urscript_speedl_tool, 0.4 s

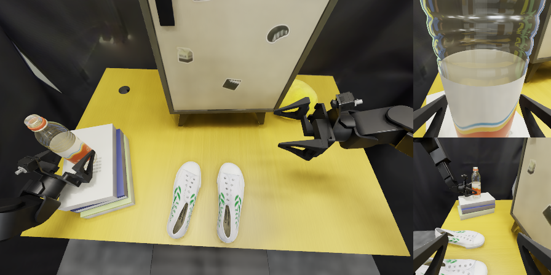R 176 358 232, -99 8 8, 8 0 100, 88. L -371 482 232, 26 6 96, 97 0 -26, 91. Base. Camera 651, 1 87 50, 100 -1 0

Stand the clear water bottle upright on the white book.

speedl(in_tool([0.000, 0.000, 0.000, 0.00, 0.00, 0.00]), a=5) # right
rq_move(28) # right
speedl(in_tool([0.026, -0.009, -0.150, 0.01, 0.02, 0.03]), a=5) # left
rq_move(1) # left
set_base([0.000, 0.000, 0.000])
